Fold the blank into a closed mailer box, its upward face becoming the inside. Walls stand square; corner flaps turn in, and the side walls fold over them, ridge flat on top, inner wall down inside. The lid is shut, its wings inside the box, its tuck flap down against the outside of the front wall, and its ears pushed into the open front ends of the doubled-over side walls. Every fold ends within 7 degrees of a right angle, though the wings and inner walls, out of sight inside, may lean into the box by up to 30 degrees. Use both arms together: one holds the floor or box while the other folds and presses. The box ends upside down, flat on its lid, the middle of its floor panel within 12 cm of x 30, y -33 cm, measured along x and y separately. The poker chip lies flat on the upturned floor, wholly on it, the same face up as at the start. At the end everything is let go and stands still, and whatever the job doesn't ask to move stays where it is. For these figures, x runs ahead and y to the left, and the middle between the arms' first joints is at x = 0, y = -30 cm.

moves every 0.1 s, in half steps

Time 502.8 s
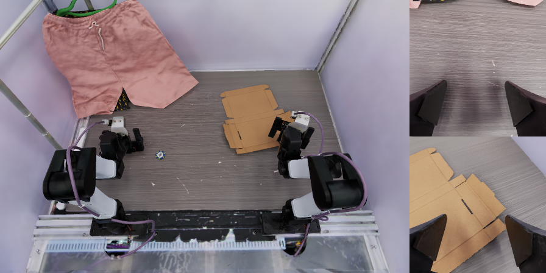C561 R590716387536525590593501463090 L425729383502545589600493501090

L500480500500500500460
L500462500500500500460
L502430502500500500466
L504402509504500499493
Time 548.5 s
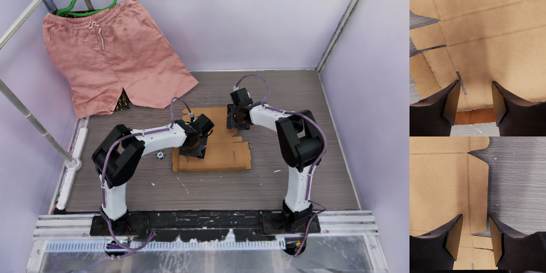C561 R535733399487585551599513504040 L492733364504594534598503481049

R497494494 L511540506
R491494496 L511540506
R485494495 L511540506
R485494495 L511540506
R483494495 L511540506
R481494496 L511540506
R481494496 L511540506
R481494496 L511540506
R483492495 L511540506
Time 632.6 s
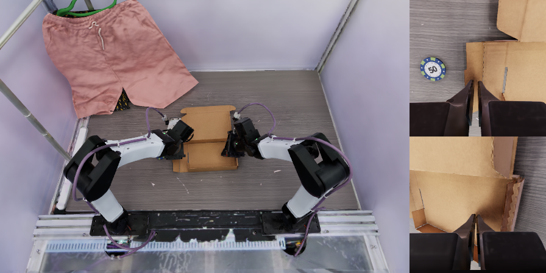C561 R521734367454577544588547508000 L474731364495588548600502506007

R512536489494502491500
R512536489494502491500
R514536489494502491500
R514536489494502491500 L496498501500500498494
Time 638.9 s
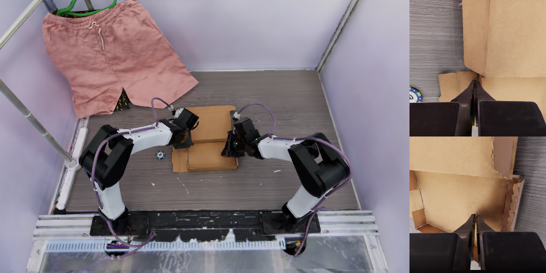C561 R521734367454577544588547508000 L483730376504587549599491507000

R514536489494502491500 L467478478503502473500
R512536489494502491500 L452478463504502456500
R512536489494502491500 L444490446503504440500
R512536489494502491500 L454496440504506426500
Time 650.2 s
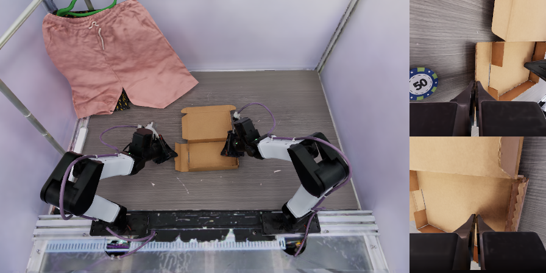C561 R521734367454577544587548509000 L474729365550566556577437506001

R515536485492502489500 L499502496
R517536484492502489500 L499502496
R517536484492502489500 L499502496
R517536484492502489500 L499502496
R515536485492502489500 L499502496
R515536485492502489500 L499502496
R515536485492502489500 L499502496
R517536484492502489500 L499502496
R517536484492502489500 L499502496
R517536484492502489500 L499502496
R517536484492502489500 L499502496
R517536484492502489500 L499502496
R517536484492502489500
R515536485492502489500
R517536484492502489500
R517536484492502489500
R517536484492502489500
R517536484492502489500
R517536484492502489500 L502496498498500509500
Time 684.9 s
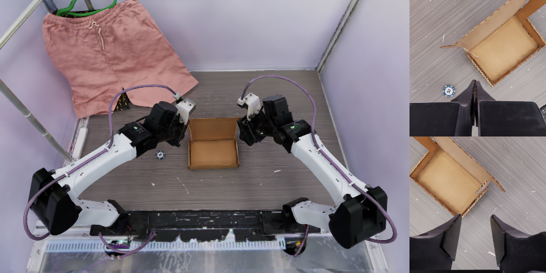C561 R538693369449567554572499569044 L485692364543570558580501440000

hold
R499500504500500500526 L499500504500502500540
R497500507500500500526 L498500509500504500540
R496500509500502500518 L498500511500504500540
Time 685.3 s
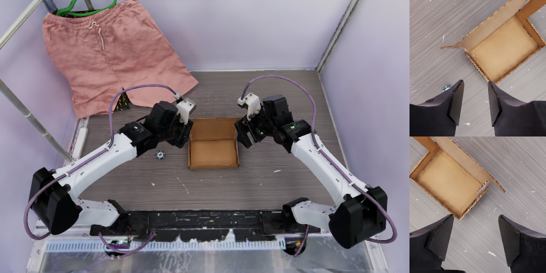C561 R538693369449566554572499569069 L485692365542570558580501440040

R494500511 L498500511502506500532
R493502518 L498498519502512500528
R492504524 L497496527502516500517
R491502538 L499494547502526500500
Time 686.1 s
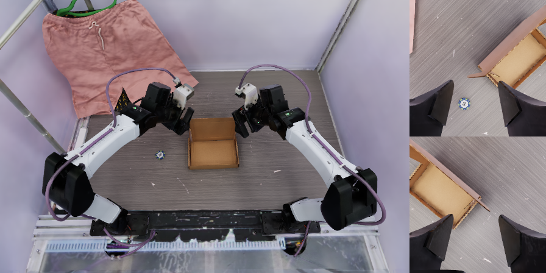C561 R537692379450567555574500567070 L483691379549570552572500431069

R478498541 L548498507502538500500
R466500525 L551500488502530500500
R458500514 L545500479500524500500
R463502497 L531502463500516498500
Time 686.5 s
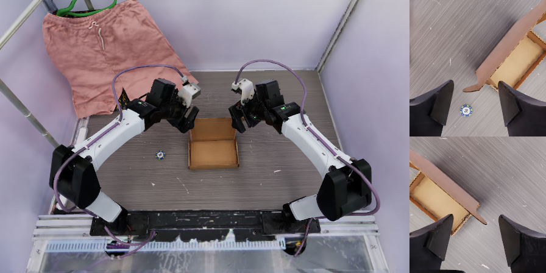C561 R534691382449567554573500569070 L489691380554570547565501424069

R471504487 L519502460500510498500
R484506483502510500500 L509502462500496498500
R492506479502516500500 L504504460500484498500
R493510475502528498500 L502504467502468498500
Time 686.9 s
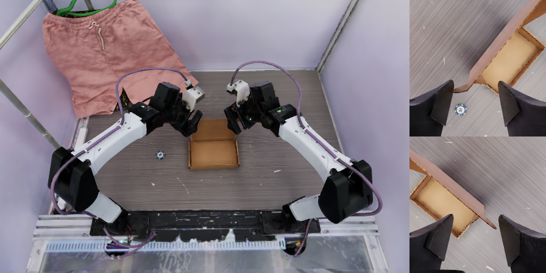C561 R530690380449566556574499568070 L491691376552571547566501425069

R493516475500536498500 L502504477502456498500
R493520485498544498500 L500504490502448498500
R497524494498550498500 L500504498502442498500
R503522504498554498500 L496506503504440497500
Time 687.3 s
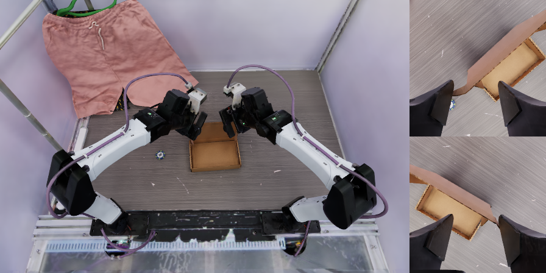C561 R527690377458565563583500556070 L493691373541571558581502441069

R505522505497554496500 L497506507504438497500
R514522509497554496500 L496506511502438500500
R521522512497554496500 L496506513502438500500
R529516515499556496500 L482500514502436500500
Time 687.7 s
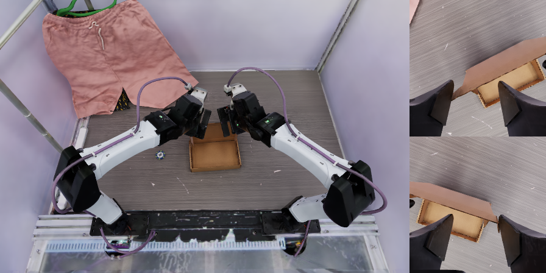C561 R528691377472566570593500536070 L495692375524570567593502464069

R533510514499554496500 L468500512502438500500
R529508511499542496500 L465500509500452502500
R526508509499536494500 L465502507500460502500
R524510506499530494500 L468504502501466504500
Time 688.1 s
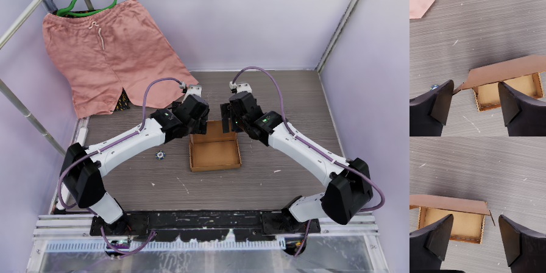C561 R531691379485566574598501519070 L492691377509569572599501486069

R524510506498530492500 L468504502501466504500
R521510504498526492500 L472504501501470504500
R519510502498524492500 L472504501501472504500
R518512500498524492500 L471504500501472506500
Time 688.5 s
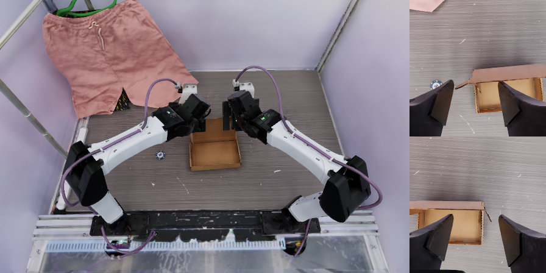C561 R533691380492566575600501509070 L490691378500569572600501500069

R516512499498518492500 L477504498499480506500
R514512497498514492500 L481504498499486506500
R512510498500510492500 L485504495499492506500
R510510498500508492500 L487504494501494506500
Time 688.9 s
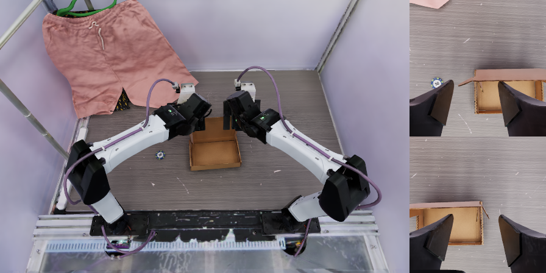C561 R534691380495566575600502505070 L489691378495569572600501506069

R508510498500506492500 L489502496501496506500
R508510498500506492500 L489502496501498506500
R506510499498506492500 L491502498
R506510499499504494500 L493502497
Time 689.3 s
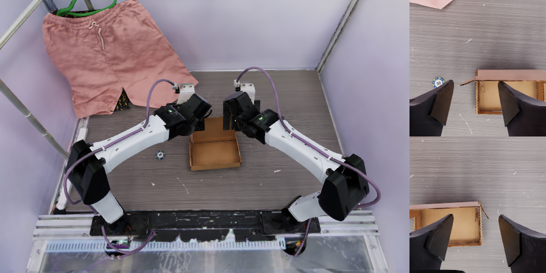C561 R535692380498566575600499503070 L488691378493569572600502507069

R506506499 L495502497
L497502496
L498504498
L498504498
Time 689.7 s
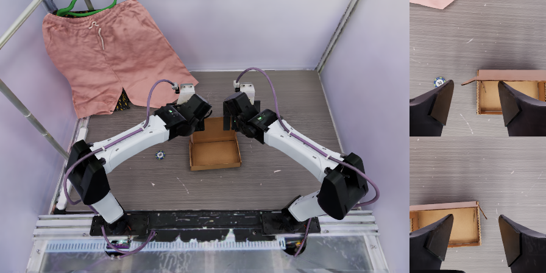C561 R535692380500566575600498502070 L487691378492568573600503508069

hold
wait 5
R501500494 L499502494498510502500
R504500487500496502500 L498502492498518502500
R505502483 L500498488501530504500
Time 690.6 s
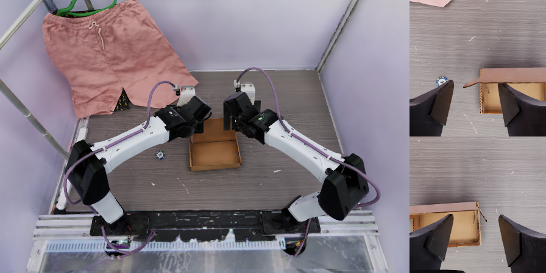C561 R535691380500565576600498502070 L486694376493570571600507504069

R506506478498494500500 L506490487502536500500
R504516479496492501500 L510482488502542498500
R502520479496490499500 L515480491502544498500
R501522484494492499500 L515486491502546500500
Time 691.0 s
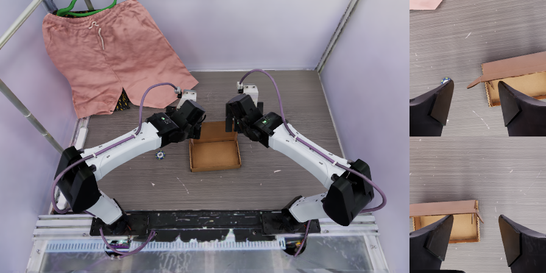C561 R537691377498565576600499503070 L486693373504570571599509486069

R498516488496492499500 L513490491502546500500
R495514493496494499500 L513490493500548500500
R497514494496494499500 L514486497500550500500
R497514494498494498500 L513484502502554500500
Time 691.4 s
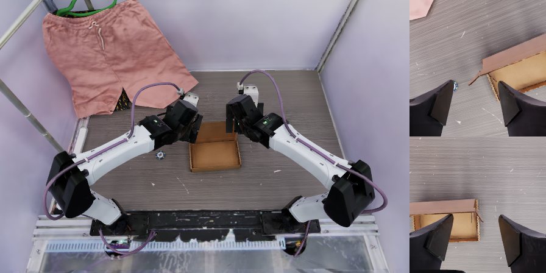C561 R537691377498565576600499504070 L485694371515572568594512467069

R497514494498494498500 L513486502502558500500
R497514494498494498500 L513488502502560500500
R495508497 L515484503502562500500
R496500501 L517484503502554500500
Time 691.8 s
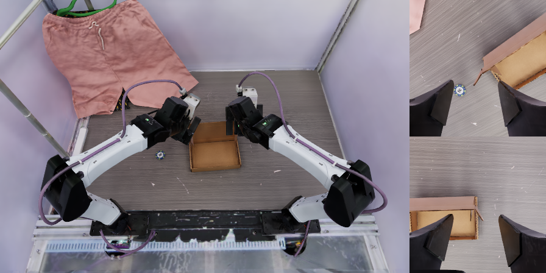C561 R537693376497567574600498506070 L484694371528574562583514446069

R496496503 L519484502502546498500
R496496503 L520484500503534495500
L518482500503522493500
L516482501502514491500
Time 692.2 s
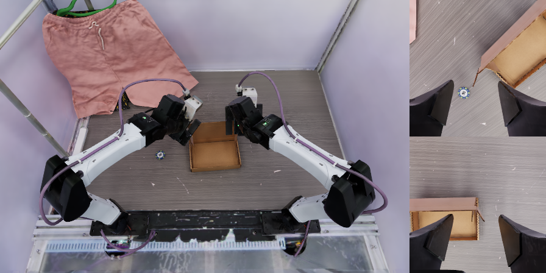C561 R536693376496566575600499507070 L484694371534575557575515435069

L515482503502510491500
L513482504502508491500
L511482504504506491500
L509482506505504493500
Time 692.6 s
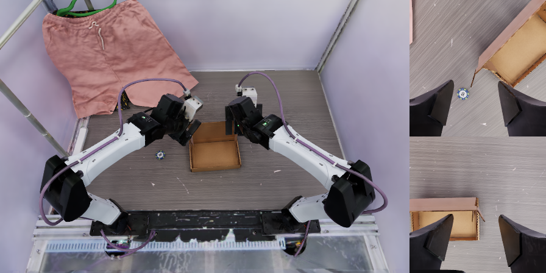C561 R536693376496566575600499507070 L485694370538575555573513432069

L507484507505502493500
L505490505
L503494504
L500496502
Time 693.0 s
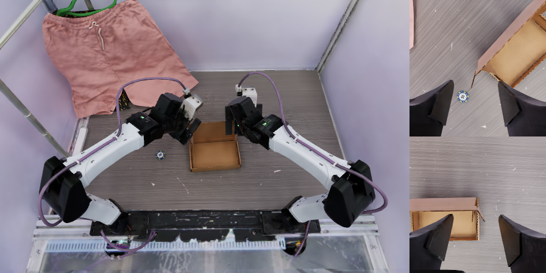C561 R536693376496566575600499507070 L486693371540573556572512432069

hold
hold
R505500503500502500460 L501498504500498500460
R505500505500502500460 L503496506500498500460
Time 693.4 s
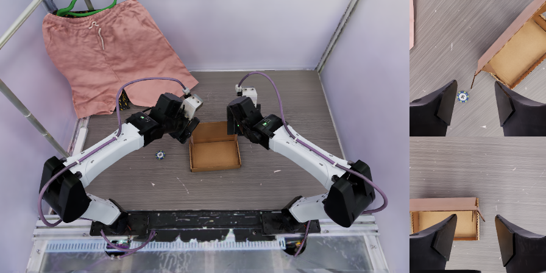C561 R536693376496566575600499507045 L486693371540573556572512432045

R505500505500502500460 L503496506500498500460
R505500505500502500469 L503496506500498500469
R505500505500502500473 L503498506500498502473
R505500505500500500489 L501498504500498502489
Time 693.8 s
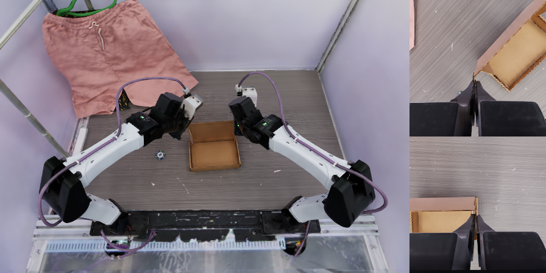C561 R536693376496566575600499507000 L486692371540573556572513432001

R503500504 L503498504
L503498504
L503498504
L501502504
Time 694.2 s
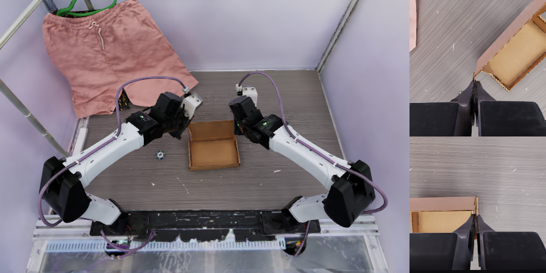C561 R536692377495565576600500506000 L486692372539572557573513433000

L501504504
R502502498 L500504502
R502502498 L500504500
R502502498 L500504500
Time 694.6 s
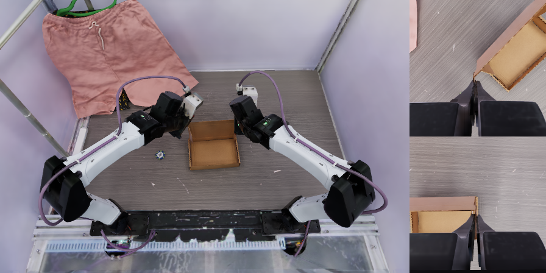C561 R536692377495565575600500507000 L486691372539572557573513433000

R502504498 L500504500
R502502498 L500504498
L500504498
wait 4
L500502498500490498500
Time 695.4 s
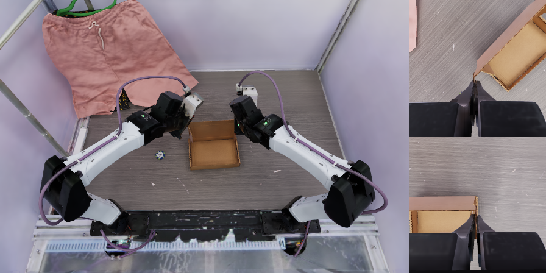C561 R536692377495566575600499507000 L486692372539572557573513433000

L502502498499480496500
L502502498499464494500
L504502497500452492500
L504502499500444492500
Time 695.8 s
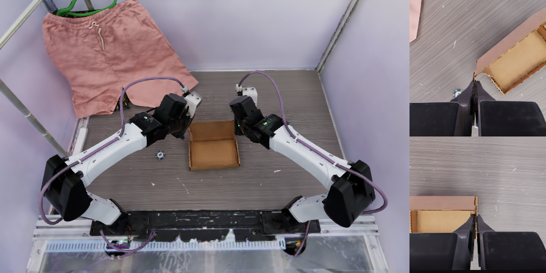C561 R536693377495566575600499508000 L486692372532572562583511445000

L502502500502440491500
L500498502502438491500
R496498503 L500498500502438491500
R496498503 L498498500502438491500
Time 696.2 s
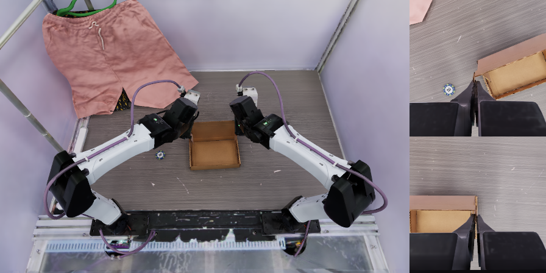C561 R537693377496567575600498507000 L488692373516570569595508471000

R496498503 L498498498502438491500
R496498503 L497498496502440491500
R494498503 L497498494503442493500
R494498503 L495498493503452495500
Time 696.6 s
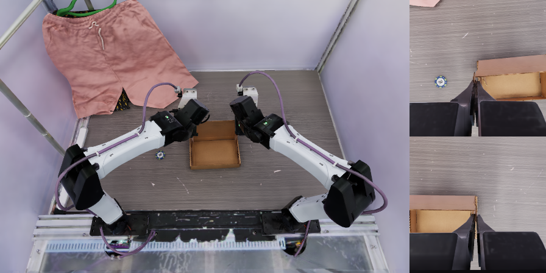C561 R537693377497566575600498506000 L489692373499570572600504498000

R496498503 L495498493504460497500
R496498503 L493498493502474500500
R494498501 L493496493502484502500
R494498501 L493496493502492502500
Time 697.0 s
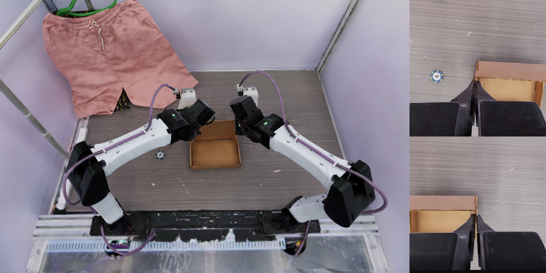C561 R537693377497566575600498506000 L489692373491569571599502511000

R496498501 L493496493
R496498501 L493496495
R496498501 L493496495
L493496495
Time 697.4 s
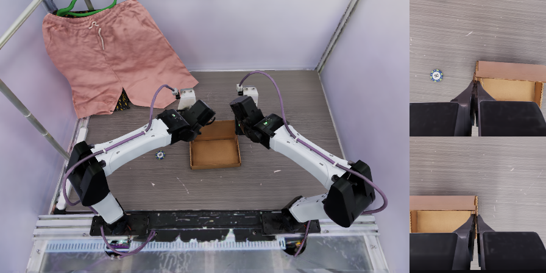C561 R537693377496566575600498506000 L489692373491569572599501512000

L493496495
L493498497
L493498497
L495498497
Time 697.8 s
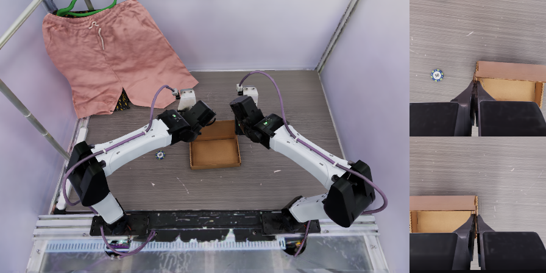C561 R537693377496566575600498507000 L489692373490569572599502513000

L495498497
L496498499
L496498499
hold
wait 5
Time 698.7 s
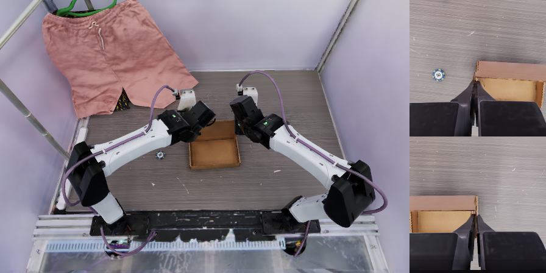C561 R537693377495566575600499507000 L488692373489569572599503512000

hold
hold
R504504489508502498500 L500504490508500500500
R504506479518502500500 L502508477519500502500
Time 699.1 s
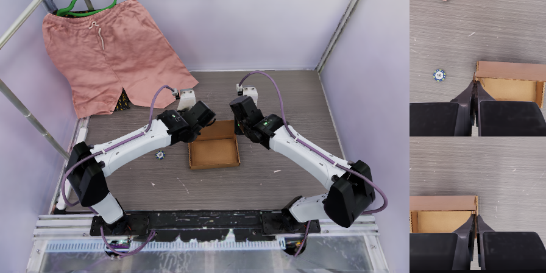C561 R536693377495565576600500507000 L487692372489568573599504512000

R508514460533502502500 L504516460533500502500
R515516450543502502500 L513520451545500501500
R515520452547504501500 L512524455549496499500
R513516465545506501500 L510522467548494497500
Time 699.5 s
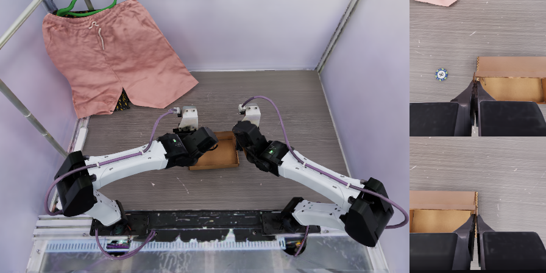C561 R537696367492549587600500509000 L488694363490553584599507508000

R510510480539508502500 L509518482544492493500
R512508487533508502500 L508516488537492493500
R511506492529506500500 L508516490533492491500
R511504492524506499500 L506514491529492492500
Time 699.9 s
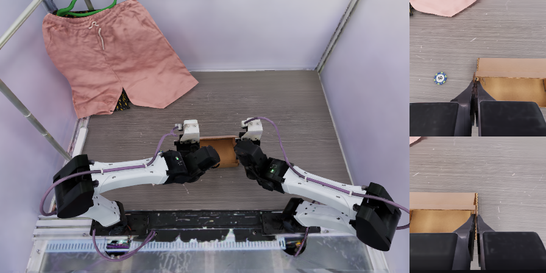C561 R537699364492535593600501508000 L489697359489538592599507509000

R511504492522504500500 L506514491525494491500
R511504492518504498500 L507514493523494491500
R510504490518504498500 L506516491521494492500
R510506490518504497500 L506518489519496494500
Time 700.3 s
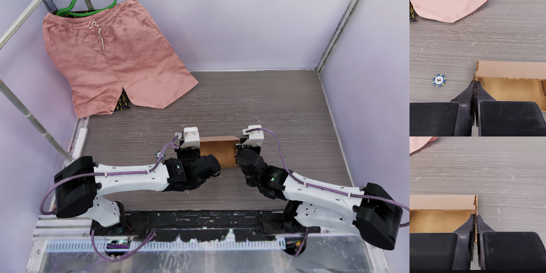C561 R537700362492526596600502507000 L489697358488529595599505511000

R511506492514502497500 L506518491517496495500
R511504496509502496500 L507520495511496494500
R510502500505504495500 L508518498507498495500
R510502500503504493500 L506518501503498495500
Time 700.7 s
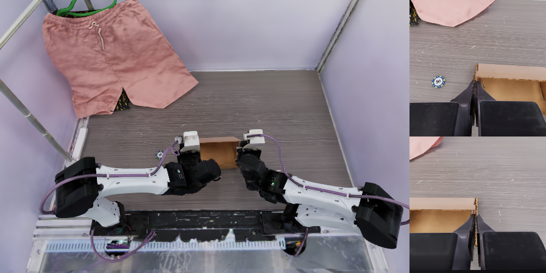C561 R537700361492521597600503507000 L489697357488524596599503512000

R510504500501502494500 L504522499
R508506500501502494500 L504524497
R508508498501500494500 L504522497
R506506499 L502518498
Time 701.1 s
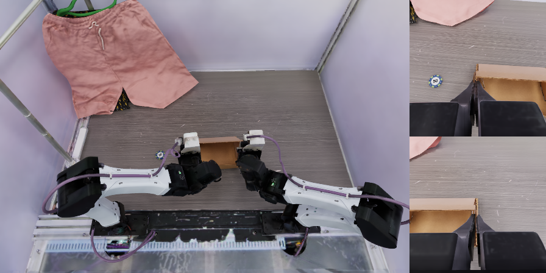C561 R538700361493521598600501506000 L490698357488524596599501512000

R502504500 L500512498
L498506498
L496504499
L496502499
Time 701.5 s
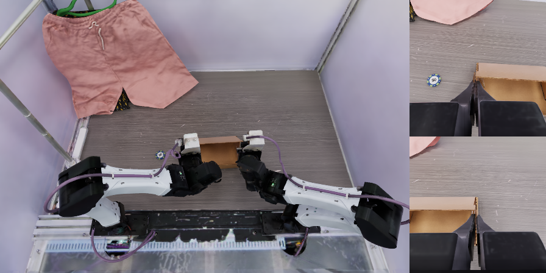C561 R538700361493521598600500507000 L490699357488524596599501512000

L496502499
hold
L496502501
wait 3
R500498498498500500522 L498500498500500502522
R501498496498500500522 L497498496500500502522
R502488489498500500519 L500488490500500502519
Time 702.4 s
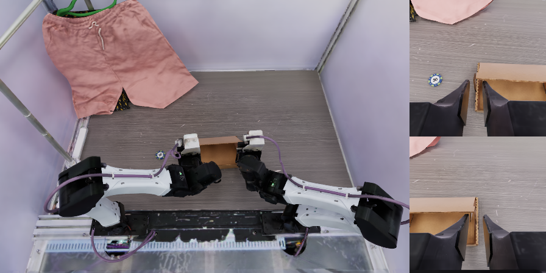C561 R538700361493521598600500507021 L489700356488524596599503512021

R502480481 L503476483
R505466473 L507460474
R506456470 L513442471504498491500
R509454476500506498500 L514434479506496487500
